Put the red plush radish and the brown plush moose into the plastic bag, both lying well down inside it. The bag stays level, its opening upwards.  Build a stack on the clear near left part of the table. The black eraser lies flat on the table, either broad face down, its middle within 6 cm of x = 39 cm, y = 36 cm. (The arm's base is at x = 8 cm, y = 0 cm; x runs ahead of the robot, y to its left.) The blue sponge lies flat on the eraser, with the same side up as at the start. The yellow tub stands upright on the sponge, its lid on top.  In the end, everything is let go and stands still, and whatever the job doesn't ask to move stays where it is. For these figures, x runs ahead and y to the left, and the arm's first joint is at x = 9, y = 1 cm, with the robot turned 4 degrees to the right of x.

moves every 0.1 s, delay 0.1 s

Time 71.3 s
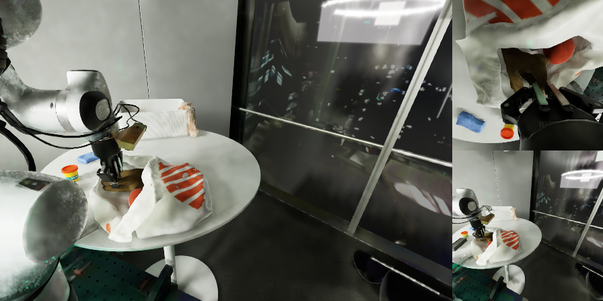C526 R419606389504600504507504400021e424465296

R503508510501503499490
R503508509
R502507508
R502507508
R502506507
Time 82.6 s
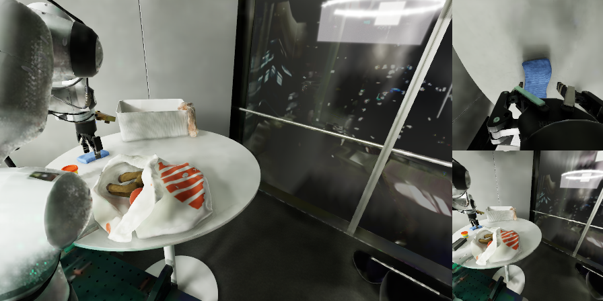C526 R362618454500600497584498446088e412501359

R498506510503503500500
R498506510503503500500
R497506508503502501500
R497504506
R498502503
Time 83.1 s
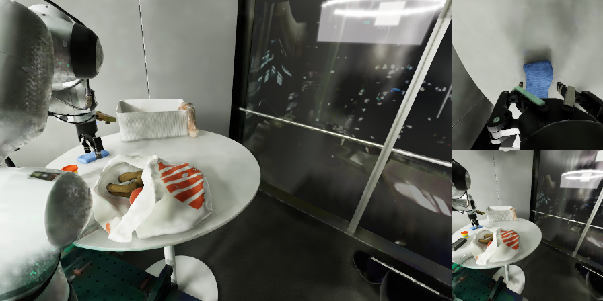C526 R361620456500600500583500444088e411502360

hold
hold
hold
hold
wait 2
R501500499499500500460
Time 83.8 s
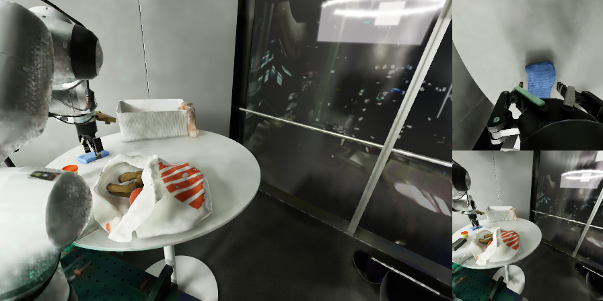C526 R361620456499600500583501444088e411502360

R501500499499500500460
R501500499499500500460
R500500499499500500460
R500500499499500500460
R500500499499500500460
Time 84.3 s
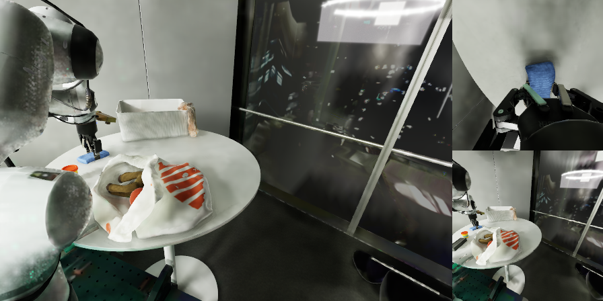C526 R361620456499600500583501444059e411502360

R500500499499500500460
R500500499499500500460
hold
hold
hold
hold
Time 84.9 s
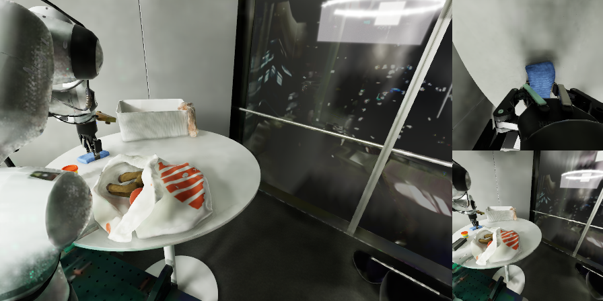C526 R361619456500600500583500444059e411502360

R500488498
R500476497
R500460492
R501447485
R502448480
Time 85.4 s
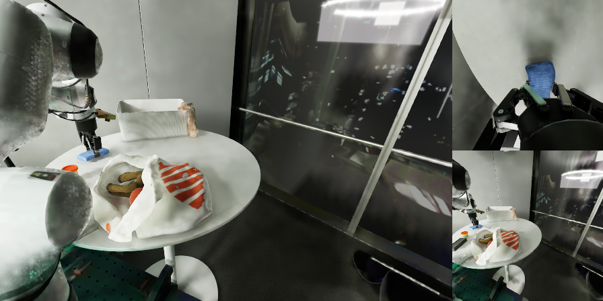C526 R361613457500600500583500444059e411500358

R503455477
R505472477
R505486480
R505495483
R504499485
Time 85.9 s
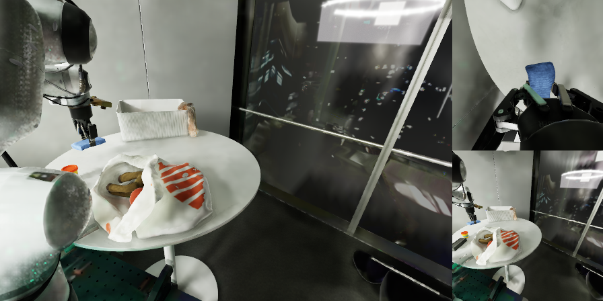C526 R361602454500600500583500444059e413494354

R503498487
R502497488
R502496490
R502497493
R501499496
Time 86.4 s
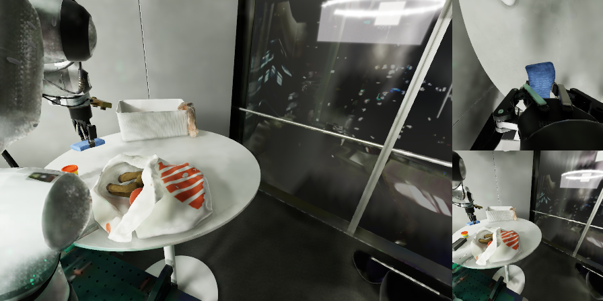C526 R362602451500600499582499443058e413493353

hold
R499502501
R499503502
R499502503
R499501503
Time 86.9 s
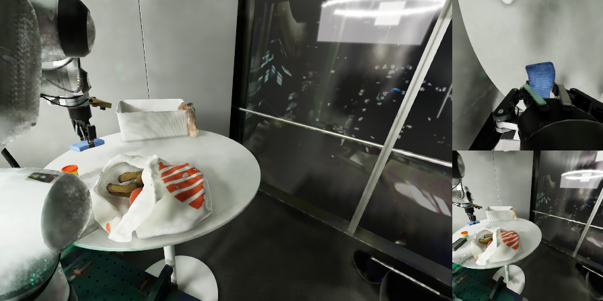C526 R362602450500600499583500444058e414491351

R499500503
R499501503
R499501502
R499501502
R498501502
R500499489500497500490
R502497475500494500490
R505495461500491500490
R509492449500489499490
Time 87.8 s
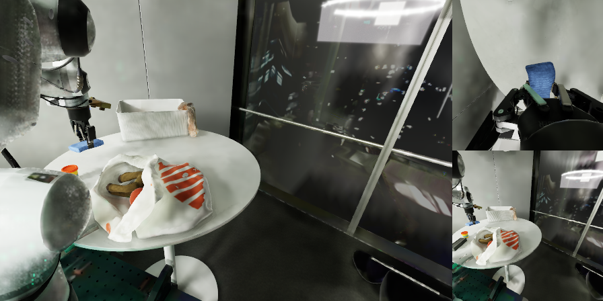C526 R361603447499600499585501448058e414489349

R513489443501488499490
R514489451501491498490
R515489450501491498490
R515490448501490498490
R515490445501489499490
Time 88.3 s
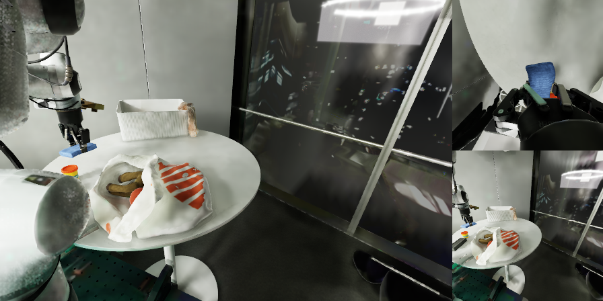C526 R362600434499600499591501458058e416481341

R514492453501491499490
R516491452501491499490
R516491450501490499490
R516491446502489499490
R515492455502491498490
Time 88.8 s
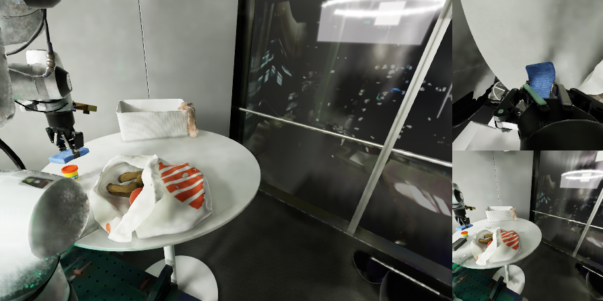C526 R364598417498600498596501472058e417474327

R516492453502491498490
R516493452502490498490
R516495448502489499490
R515496457502491499490
R515505458502491498490
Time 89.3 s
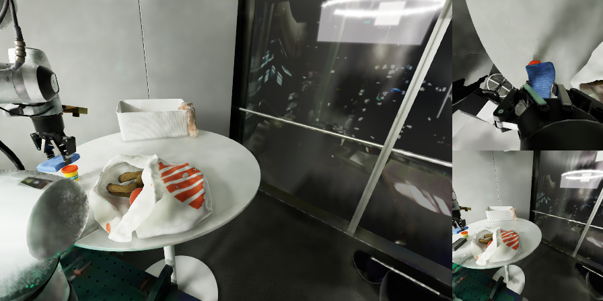C526 R366597402498600498599501483058e417469315

R514513461502490498490
R512519462502490499490
R510518468501492499490
R509517475501494499490
R507516482501496499490
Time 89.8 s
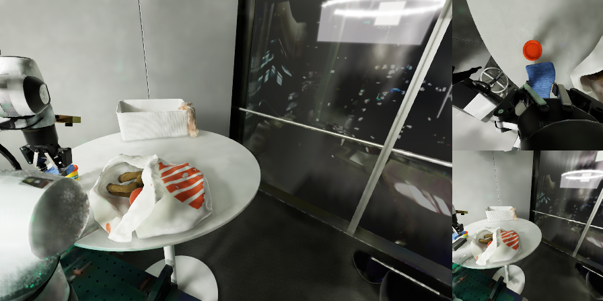C526 R369602390499600499600501495058e416467307

R505515486501497499490
R504514488
R503513491
R502512494
R501513496
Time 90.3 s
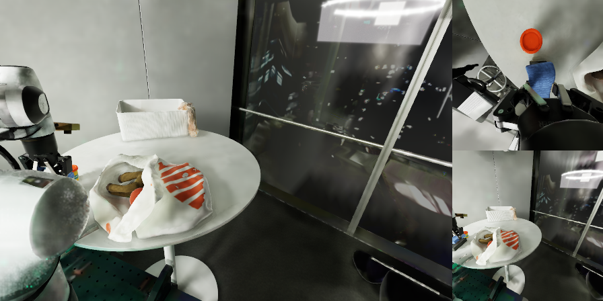C526 R371607386499600499600501497058e416467307

R500514497
R500515497
R501513498
R501510498
R501507498
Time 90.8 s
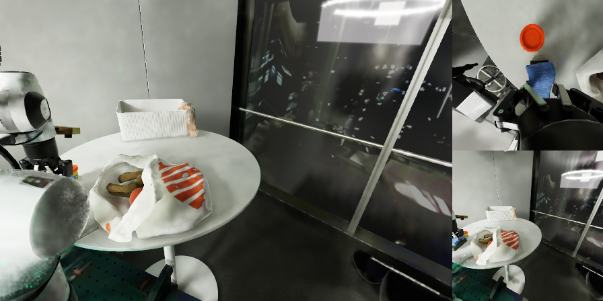C526 R371610386499600499600501498058e416468309

R502505499
R502505499
R502504499
R501503499
R500502499
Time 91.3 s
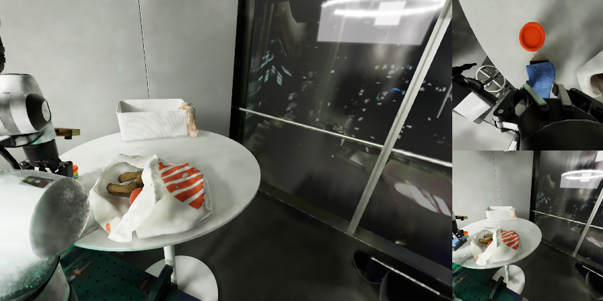C526 R371611386500600499600500499058e416468310

hold
hold
R500499500501500500524
R500499500501499500524
R500499500500499500524
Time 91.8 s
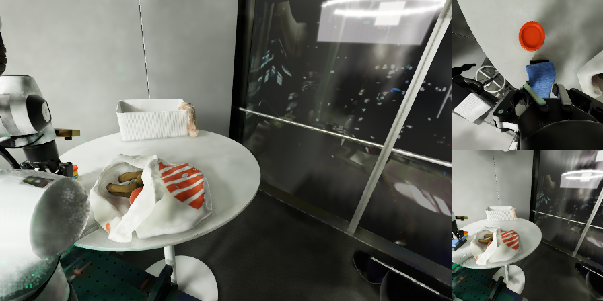C526 R371611386500600500600500498062e416468310

R501499499500500500517
R501499500500500500508
hold
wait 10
R501487499
R501476499
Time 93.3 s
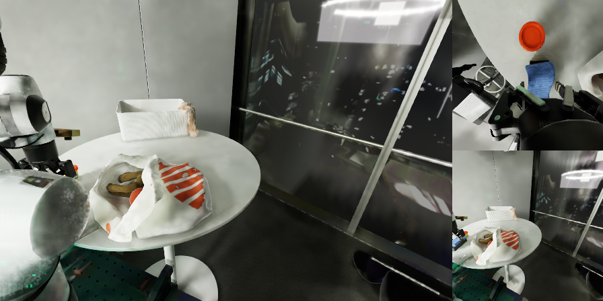C526 R371611386500600500600500498082e416468310

R499467510
R497462521
R493471534499501500500
R489484542498502501500
R490496544497502500500
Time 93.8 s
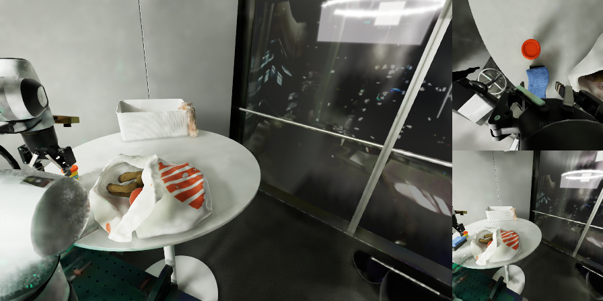C526 R370600393500600504600501497082e416467306

R492505535496502500500
R492510533495502500500
R492510530495503500500
R493508528496503499500
R493507526496503499500
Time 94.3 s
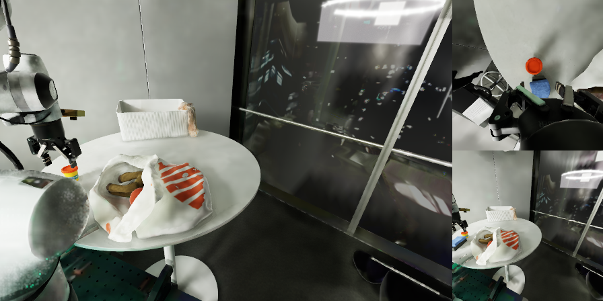C526 R368600402499600503600501496082e417469314

R494506522496502499500
R495505520496502499500
R496505518497502499500
R497505517497502499500
R497505516497502499500
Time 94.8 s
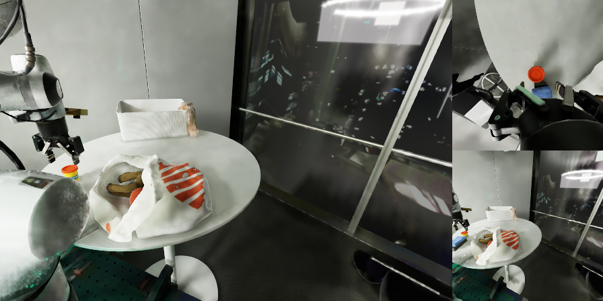C526 R367601409499600502600501495082e417471320

R497504515497502499500
R498504513497502499500
R498504510497502499500
R499504508497502499500
R500504506498502499500
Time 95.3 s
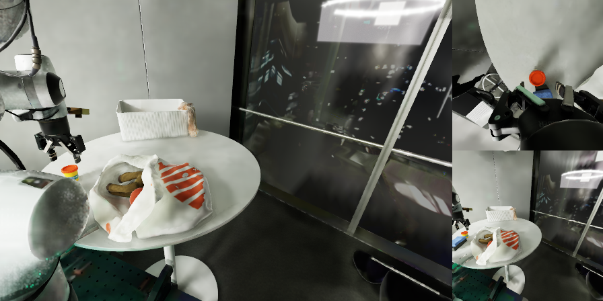C526 R366601411499600502600501495082e417471323

R500504506
R500503506
R499503505
R498503504
R498502502
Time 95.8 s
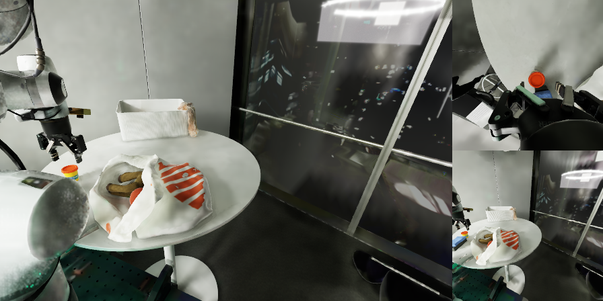C526 R367601412500600501600500493082e417472324

R498501500
R499499498
R499498498
R500498498
R501498499
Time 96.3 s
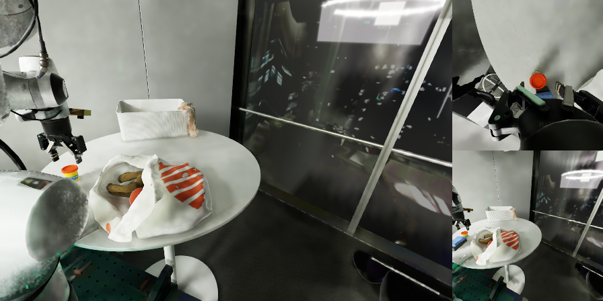C526 R366602413499600500600501493082e417473326

R502498499
R502498499
R502498499
R502498499
R502507498
R502515498
R502520498
R500524498
R499522500
R497521502
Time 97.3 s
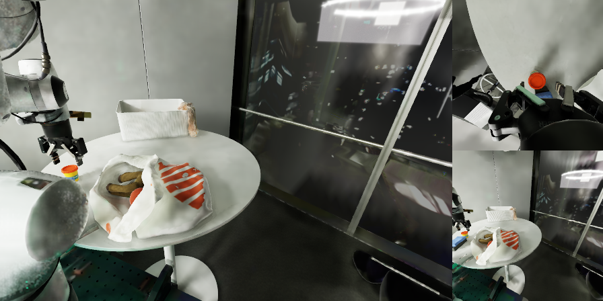C526 R367605412501600499600499493082e418473327

R497519502
R497519503
R498519503
R498519503
R498518502
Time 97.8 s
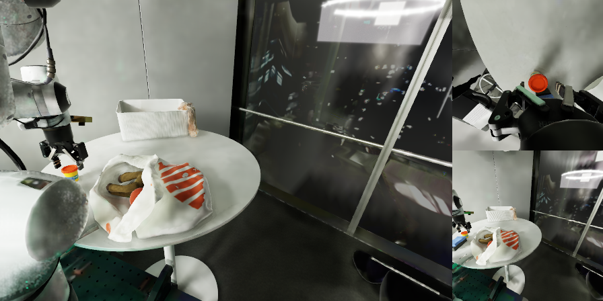C526 R367609412501600499600498493082e418475330

R497515502
R497512502
R497509502
R497508502
R497508502
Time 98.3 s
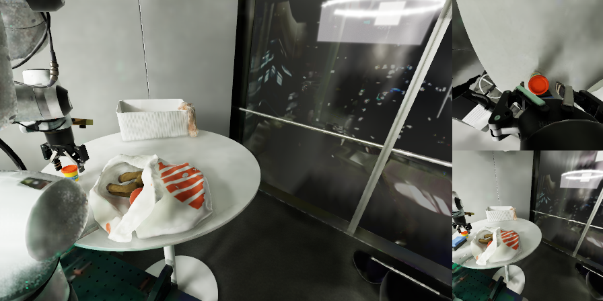C526 R367611412501600499600499493082e418476332

R497508501
R498506500
R498503500
hold
hold
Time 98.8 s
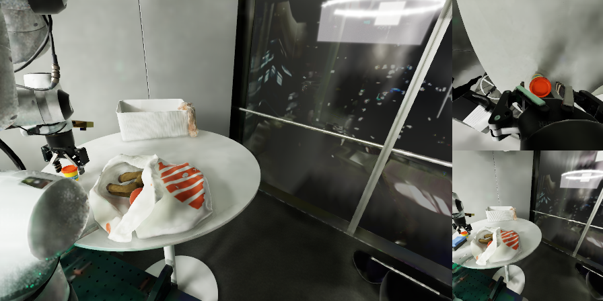C526 R366613412500600500600500493082e417476333

hold
hold
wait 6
R501498501500500500460
R501498501500500500460
R501498500500500500460
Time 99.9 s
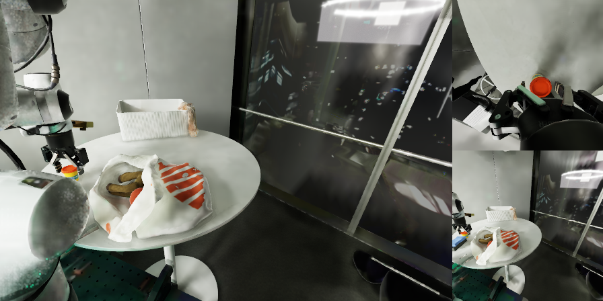C526 R366613412500600500600500493074e417476333

R500499500500500500460
R500499500499500500460
R500500499499500500460
R500500499499500500460
R500500499499500500460
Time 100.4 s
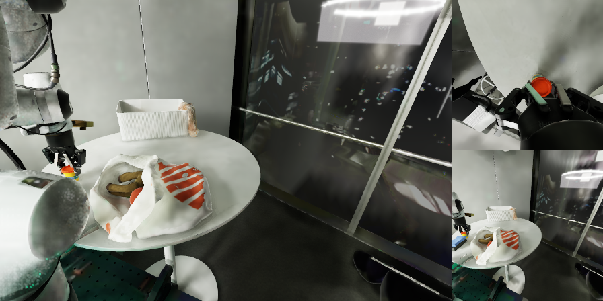C526 R366613412500600501600501493051e417476332

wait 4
R500487498
R500474498
R501457492
R502444485
R503448481
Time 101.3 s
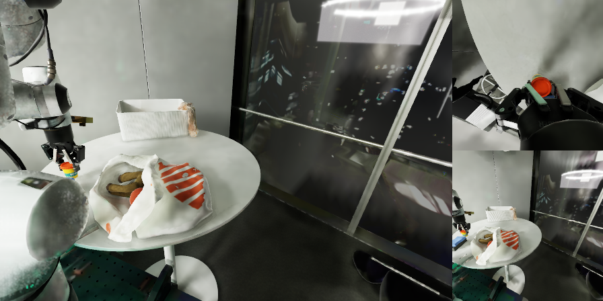C526 R366607412500600499600500492051e417474329

R505456479
R506474482
R507490486
R506499490
R505503493
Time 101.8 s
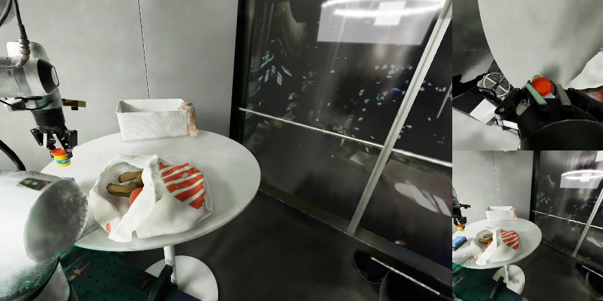C526 R366593408500600500600500492051e417469317

R503503494
R502502495
R502501496
R501500497
hold
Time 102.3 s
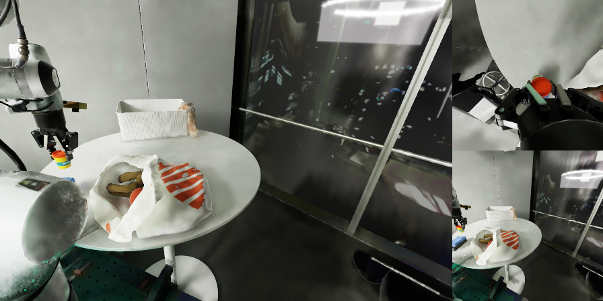C526 R367594407500600499600500493051e417469316

hold
hold
R499500502
R499501503
R499502502
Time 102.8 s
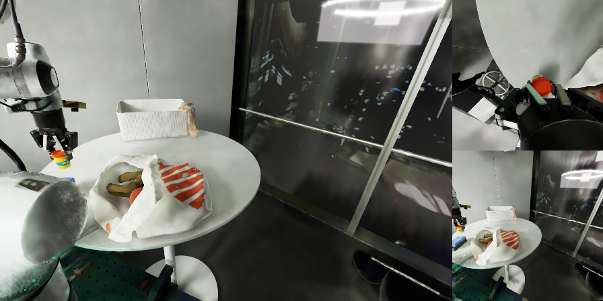C526 R367594406500600499600500493051e417469315

R499502502
hold
hold
hold
R503501488
R506501475
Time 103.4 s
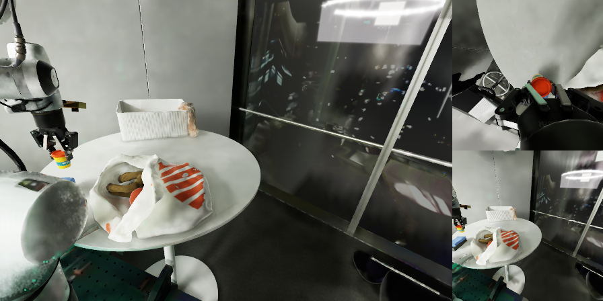C526 R367594406500600500600500493051e417469314

R510500462
R513497455
R514494455
R513493463503499498490
R511496469503499498490
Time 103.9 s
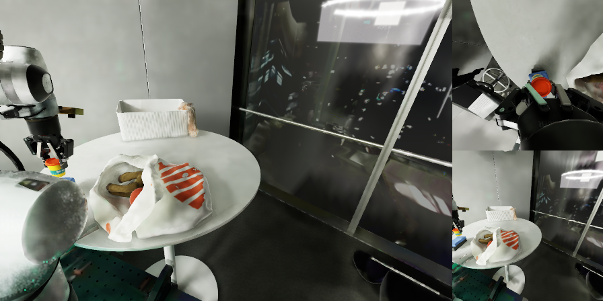C526 R369596395499600498600501493051e417467306

R509500475
R506503479
R505504483
R502505488
R501505492
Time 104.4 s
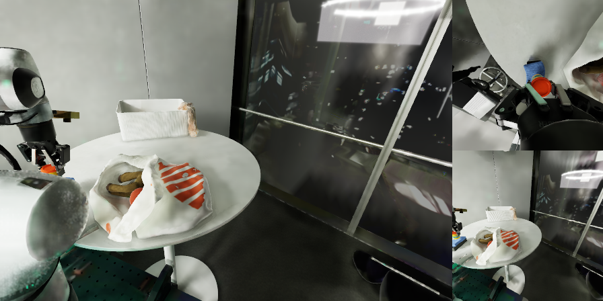C526 R372597387500600499600500493051e416466297

R499506495
R498507496e505500504
R498508496e505500507
R498507497
R499505499
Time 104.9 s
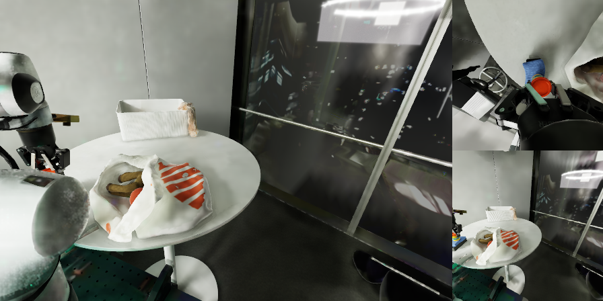C526 R373599385499600500600501494051e417466297

R499504501
R499503502
R499503502
R499503502
R498502501
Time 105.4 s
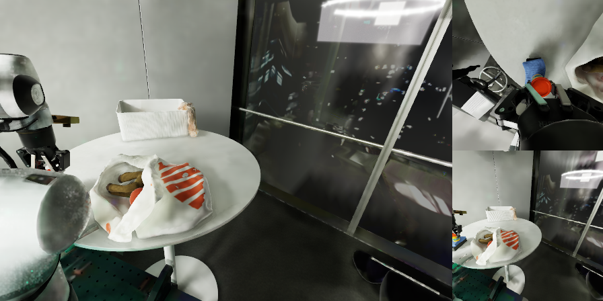C526 R373600385499600500600501494051e417466297

R498501501
R498500501
R498499502
R498499502
R499499502
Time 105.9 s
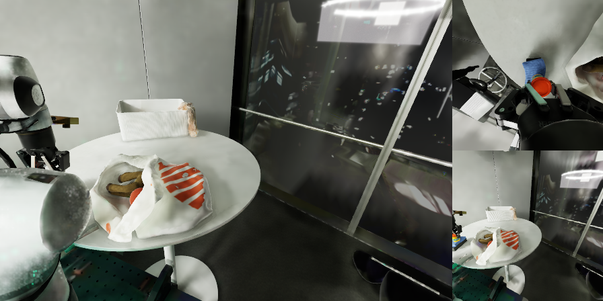C526 R373600385500600500600500494051e417466298

hold
hold
hold
R501500499499500500527
R501500499499500500527
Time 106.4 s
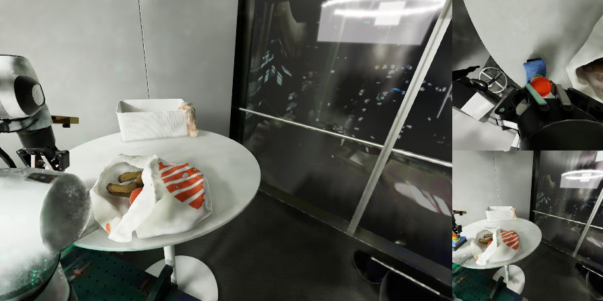C526 R372600385500600500600500493051e417466299

R501500499499500500527
R501500499499500500520
R501500499499500500512
hold
hold
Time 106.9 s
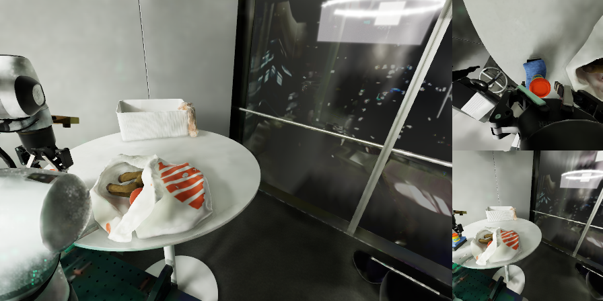C526 R372600385500600500600500493079e417466299

hold
hold
hold
hold
hold
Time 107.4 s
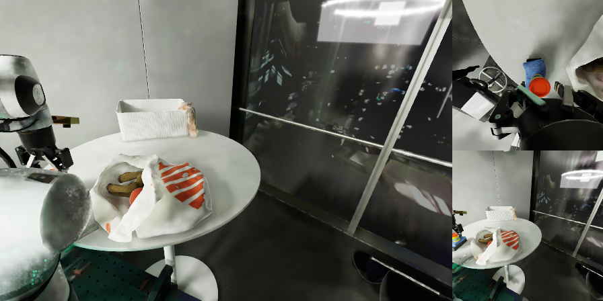C526 R373600385500600500600500493079e417466299

hold
R500489500
R500478499
R499459499
R500443499
R501437498
R501437496
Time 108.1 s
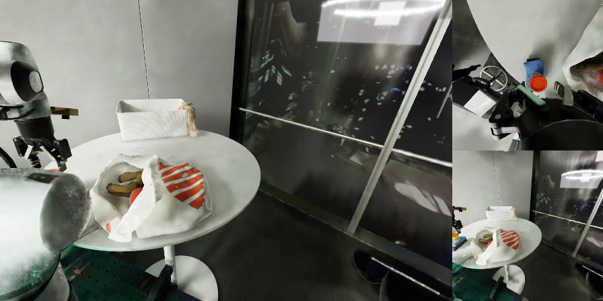C526 R372589386500600498600499493079e419466294

R500451494
R500464494e514501476
R499480494e512500486
R499491494
R501497496
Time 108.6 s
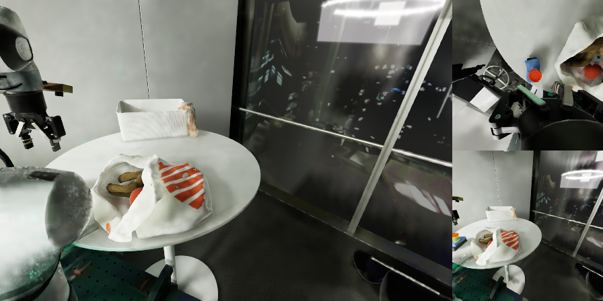C526 R372575386499600499600501493079e421466285

R501499497
R501499497
R501499497
R501499497
R502499498
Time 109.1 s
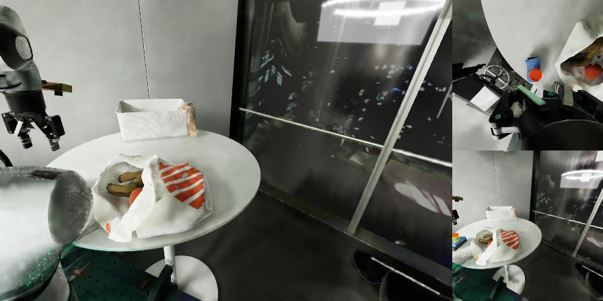C526 R372575385499600499600501494079e422466285

R502499498
R502499498
R502500498
R502501498
R501501499
